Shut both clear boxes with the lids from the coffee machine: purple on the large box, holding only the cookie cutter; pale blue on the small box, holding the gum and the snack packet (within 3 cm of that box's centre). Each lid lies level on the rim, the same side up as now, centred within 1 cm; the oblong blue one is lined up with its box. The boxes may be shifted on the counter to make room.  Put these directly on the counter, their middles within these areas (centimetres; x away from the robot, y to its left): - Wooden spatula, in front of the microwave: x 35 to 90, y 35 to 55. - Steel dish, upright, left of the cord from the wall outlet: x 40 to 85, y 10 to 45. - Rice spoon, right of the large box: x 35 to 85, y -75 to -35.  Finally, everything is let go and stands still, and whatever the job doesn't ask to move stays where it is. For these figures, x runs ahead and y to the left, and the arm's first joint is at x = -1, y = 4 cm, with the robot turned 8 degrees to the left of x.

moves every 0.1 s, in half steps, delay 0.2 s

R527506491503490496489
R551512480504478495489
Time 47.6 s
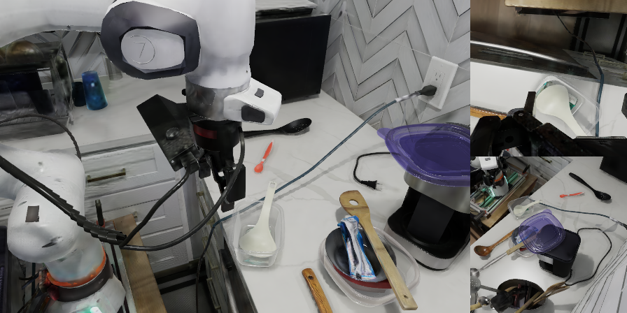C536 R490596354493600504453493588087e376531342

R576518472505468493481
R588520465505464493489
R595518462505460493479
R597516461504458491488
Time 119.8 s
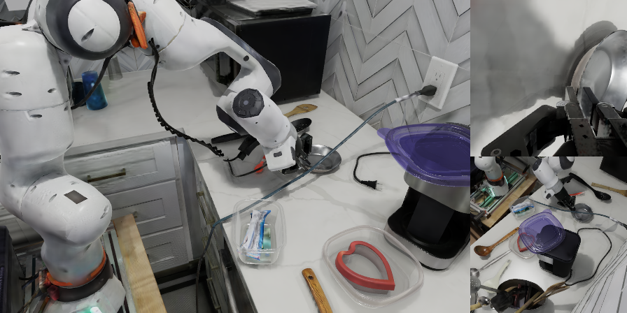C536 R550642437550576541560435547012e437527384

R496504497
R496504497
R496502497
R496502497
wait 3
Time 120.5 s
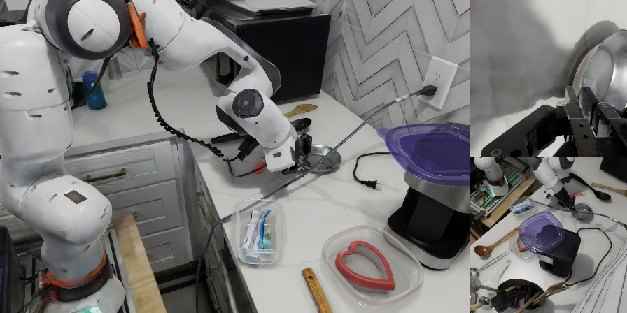C536 R550642437550576541560435547012e437527384

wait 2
R488482490
R478464480
R470446473497498499500
R465434468499494498500
R469432467495486498500
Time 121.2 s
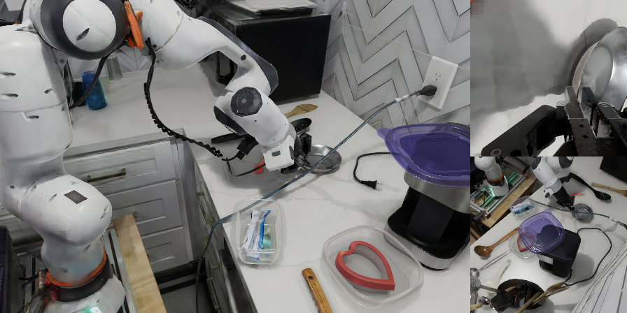C536 R548638435551577539560436548012e434525379

R475446470493484499500
R481446463486474498500
R484442456479466499508
R488436452475460500508
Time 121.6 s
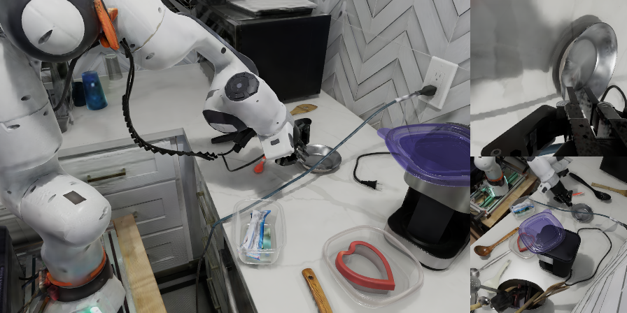C536 R547629431551577539554436555012e429522370

R493430447473458500509
R495426446470456500500
R498426449470456500506
R504426451468454499500
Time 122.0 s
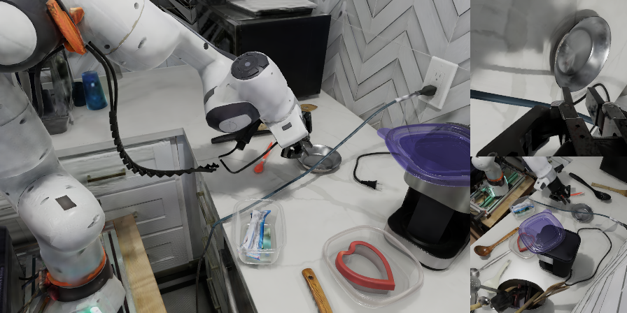C536 R546619425545581539539444573024e423521360

R509428452467452497506
R513432451464452496500
R516436449464452496506
R520440447462452497500
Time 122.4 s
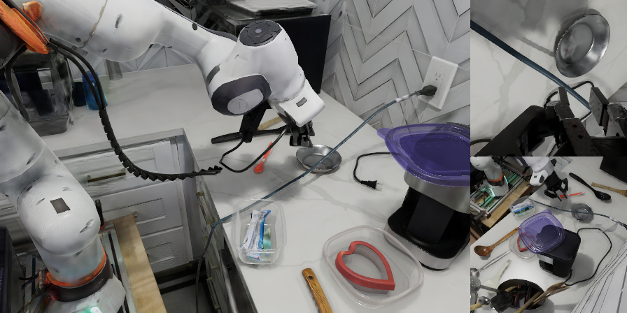C536 R546606418539585536519454587031e416520354

R521442446463452499507
R525444444463452499500
R526444441466452500500
R528444438469450501500
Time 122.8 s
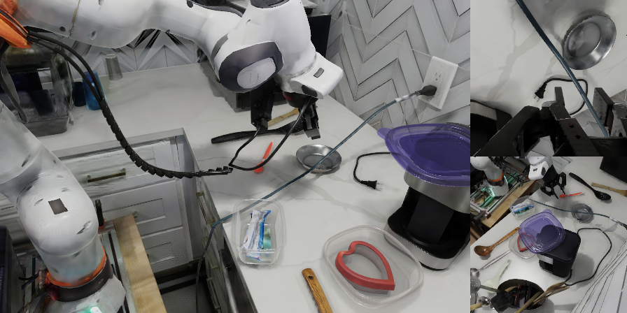C536 R547596412535589531496469595039e414520352

R530446437470448502500
R532446436471448504500
R536452439471446504500
R539456441471446504500
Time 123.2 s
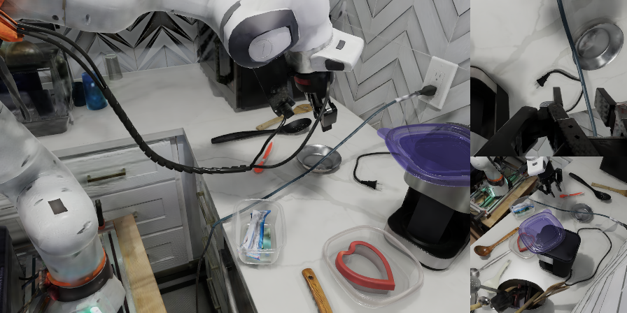C536 R549585403528592527469482593039e415520351

R543464444471446504500
R546468446469446505500
R551470446469446505500
R553472445469446505500
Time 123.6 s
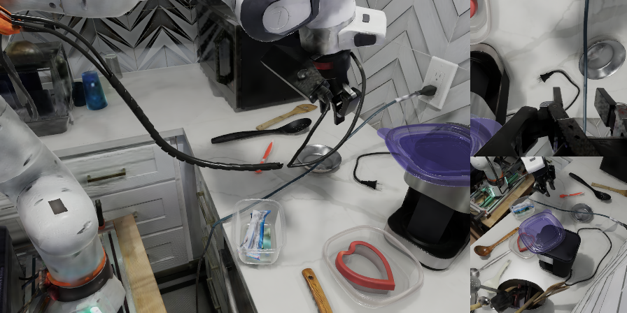C536 R550579395523594524448491585039e418520352

R555474442469446505500
R556476439469446505500
R555480442471446506500
R554482444472446508500
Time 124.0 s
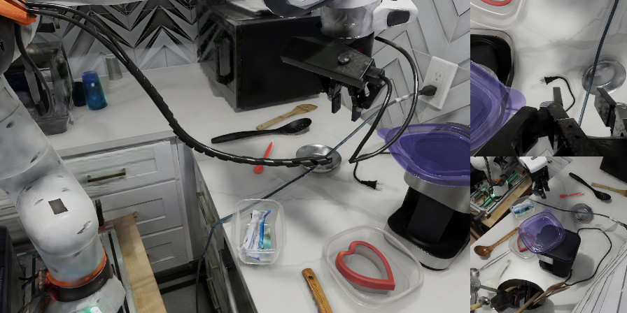C536 R554573387518597518428500569039e424521355

R554486447475446509500
R554488452479446511500
R555492453481444512500
R556494452481444512500
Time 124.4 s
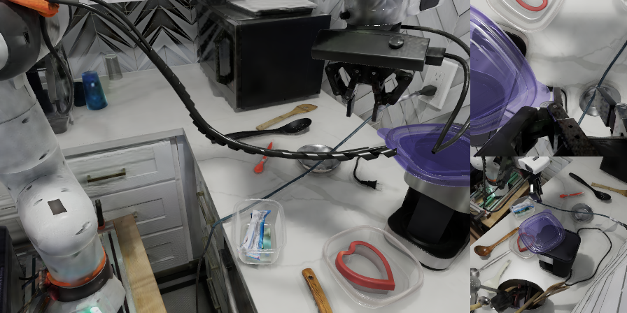C536 R558570378512599512412505547039e431522360

R557496454481446510500
R556498460482450509500
R550500470485458510500
R544502477487464509500e588542542
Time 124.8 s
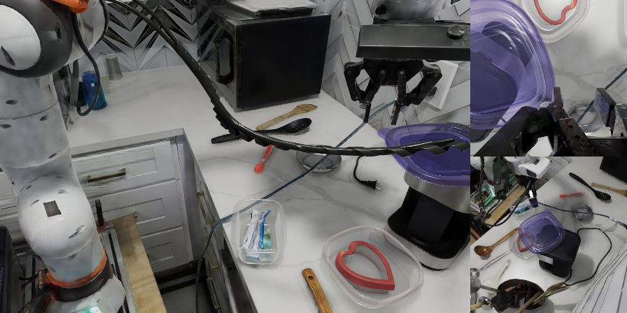C536 R563568369506600507402504520039e441525365

R538504482489470508500
R536504488489474508500
R530504493489478506500
R529504496489478506500
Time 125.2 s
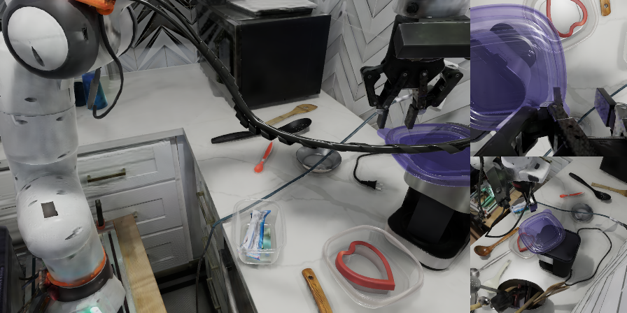C536 R566568365503600505400502508039e448528367

R529506494491480505500
R525506496492484506500
R523508497494488505500
R521508501494488505500
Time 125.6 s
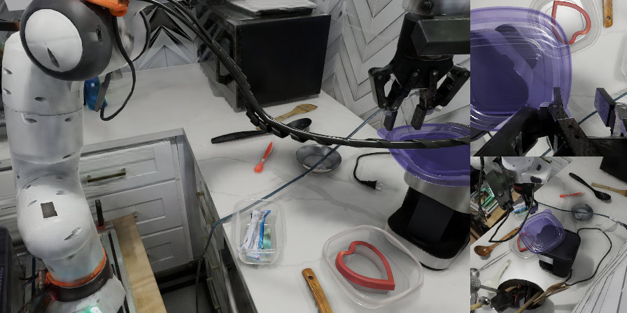C536 R568567363502600502400502500039e451530368

R519508506496490505500
R517508507496492505500
R516508510496494505500
R515510508496496505500
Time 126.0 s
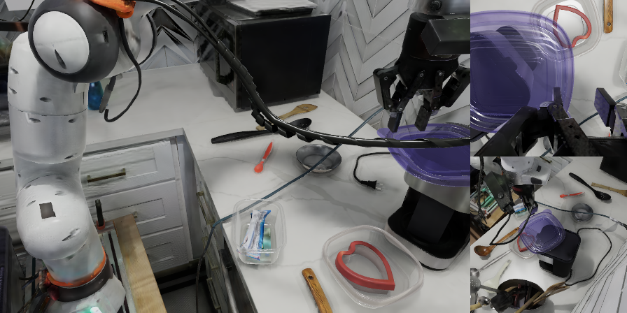C536 R569567362501600501400501497039e453531369

R515510508495496503500
R514508506
R511502503
R504498503
